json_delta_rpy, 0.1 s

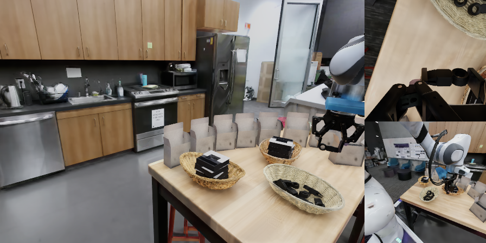R 381 -210 141, 4 4 -100, 83 56 6, 56. Camera 77 516 423, 84 -45 -31, -47 -88 1

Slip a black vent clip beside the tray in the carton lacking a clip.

{"arm": {"position": {"x": 1.5, "y": -25.6, "z": 6.1}, "rotation": {"roll": -1.2, "pitch": -1.1, "yaw": 1.9}, "grip": 0.18}}
